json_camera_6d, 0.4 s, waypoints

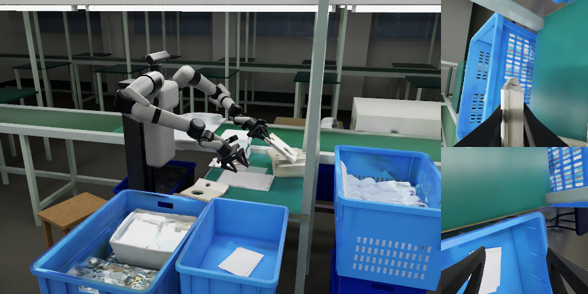R 84 84 1595, 64 68 36, 73 -39 -55, 58. L 222 -34 1822, 57 64 -51, -56 76 32, 16. Camera 812, 0 -94 -34
{"right": {"position": [0.084, 0.084, 1.595], "rotation": [0.236, -0.617, 0.751, 0.734, -0.393, -0.554], "gripper": 0.058}, "left": {"position": [0.222, -0.034, 1.822], "rotation": [-0.597, -0.105, -0.795, -0.564, 0.760, 0.323], "gripper": 0.016}}

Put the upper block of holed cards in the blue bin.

{"right": {"position": [0.093, 0.063, 1.609], "rotation": [0.115, -0.647, 0.753, 0.738, -0.452, -0.501], "gripper": 0.058}, "left": {"position": [0.208, -0.031, 1.818], "rotation": [-0.636, -0.190, -0.748, -0.591, 0.743, 0.314], "gripper": 0.000}}
